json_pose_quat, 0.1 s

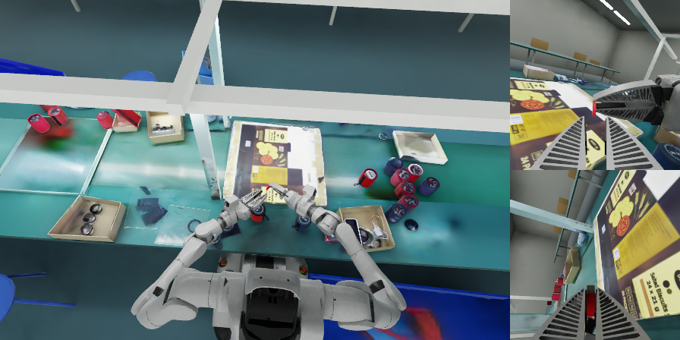R 544 -3 158, 62 72 -32, -3 -39 -92, 13. L 501 42 144, 71 -69 -14, -63 -71 32, 28. Camera -106 44 1336, 53 3 -85, 9 -100 2
{"right": {"position": [0.544, -0.003, 0.158], "rotation": [0.517, -0.791, 0.191, -0.266], "gripper": 0.013}, "left": {"position": [0.501, 0.042, 0.144], "rotation": [0.342, 0.736, -0.165, 0.560], "gripper": 0.028}}

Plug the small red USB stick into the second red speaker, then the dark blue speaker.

{"right": {"position": [0.544, -0.003, 0.157], "rotation": [0.517, -0.790, 0.191, -0.267], "gripper": 0.000}, "left": {"position": [0.519, 0.030, 0.149], "rotation": [0.341, 0.736, -0.165, 0.562]}}
